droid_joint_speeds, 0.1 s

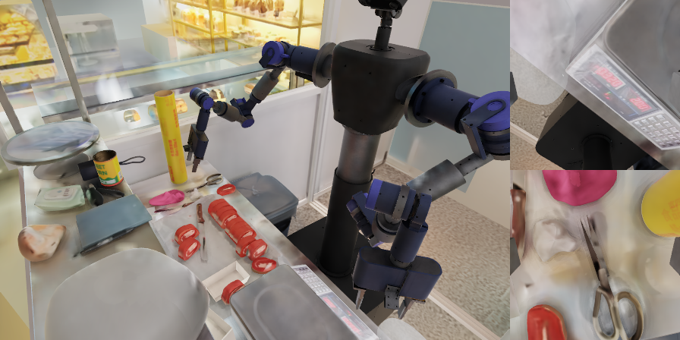R joints 106 -59 -77 -107 23 111 19, 468 -508 158, 30 -11 -95, -19 -98 6, 90. L joints 40 102 -113 -107 42 144 -15, 417 476 265, 3 0 -100, 68 -74 2, 90. Camera 897 658 948, -46 -68 -56, -83 56 0

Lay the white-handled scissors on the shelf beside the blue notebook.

[-0.59, -0.03, -0.06, -0.07, -0.26, -0.93, 0.26, 0.01, 0.00, 0.00, 0.00, 0.00, 0.00, 0.00, 0.00, 0.00]
